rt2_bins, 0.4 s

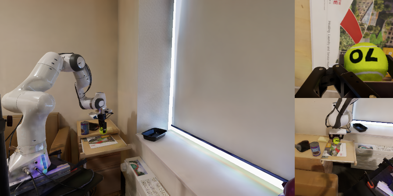R 606 119 55, 6 -1 -100, 47 88 2, 65. Camera -374 -823 518, 88 45 -12, 46 -89 2

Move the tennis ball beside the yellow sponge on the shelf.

0 172 196 126 128 130 123 180
